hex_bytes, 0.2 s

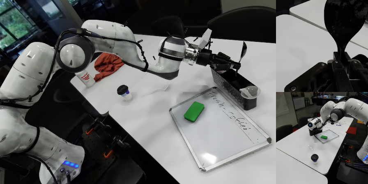R 227 519 568, 80 42 -43, -39 -18 -90, 13. Camera 684, -29 62 73, 91 42 0

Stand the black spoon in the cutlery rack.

7E7803806800800800FFF
